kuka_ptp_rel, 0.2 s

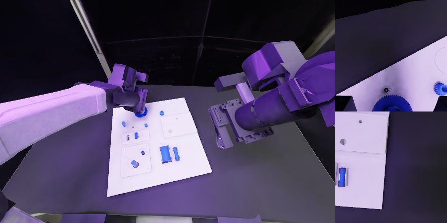R joints 11 81 82 -74 -1 -5, 248 -200 185, 28 8 -96, 29 -96 1, 74. L joints -18 110 79 -22 0 0, 443 111 62, 58 -18 -79, -29 -96 0, 30. Camera 121 -17 510, 57 0 -82, 1 -100 0

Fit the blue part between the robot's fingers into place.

L: PTP_REL {A1 0.12, A2 0.43, A3 0.13, A4 0.17, A5 0.19, A6 0.02}
L: GRIP(0.0)
